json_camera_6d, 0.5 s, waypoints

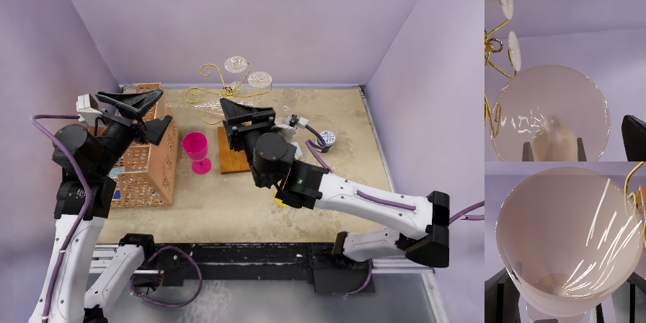R -33 -117 574, -27 -84 46, -1 48 87, 54. L -189 -125 565, 40 -82 41, 5 -43 -90, 87. Camera 859, 0 -48 -88
{"right": {"position": [-0.033, -0.117, 0.574], "rotation": [0.963, -0.231, 0.140, -0.011, 0.485, 0.875], "gripper": 0.054}, "left": {"position": [-0.189, -0.125, 0.565], "rotation": [-0.915, -0.382, 0.128, 0.053, -0.430, -0.901], "gripper": 0.087}}

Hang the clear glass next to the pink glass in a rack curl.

{"right": {"position": [-0.033, -0.117, 0.575], "rotation": [0.963, -0.231, 0.139, -0.010, 0.485, 0.874], "gripper": 0.041}, "left": {"position": [-0.193, -0.130, 0.568], "rotation": [-0.926, -0.361, 0.108, 0.063, -0.431, -0.900], "gripper": 0.087}}
